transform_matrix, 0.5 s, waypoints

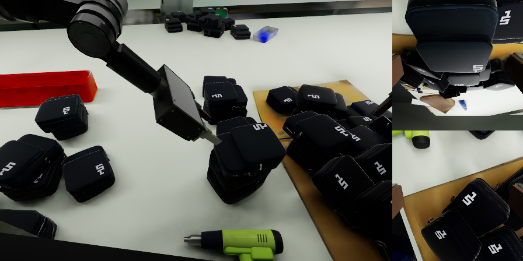R 440 -350 351, -13 31 -94, 99 -6 -16, 74. L 448 8 285, 21 -60 -78, 94 34 0, 74. Base. Head 6 47. Camera 132 8 612, 68 8 -73, 11 -99 0
right matrix: 0.109 0.986 -0.129 0.440 0.947 -0.063 0.314 -0.350 0.302 -0.156 -0.941 0.351; gripper: 0.074
left matrix: -0.263 0.941 0.211 0.448 0.729 0.337 -0.596 0.008 -0.632 -0.003 -0.775 0.285; gripper: 0.074
base: 0.000 0.000 0.000
head: 0.103 0.818

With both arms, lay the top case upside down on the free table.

right matrix: -0.265 0.941 -0.209 0.535 0.774 0.337 0.536 -0.232 0.575 -0.020 -0.818 0.278
left matrix: -0.263 0.942 0.211 0.448 0.729 0.337 -0.596 0.007 -0.632 -0.003 -0.775 0.285
base: 0.000 0.000 0.002
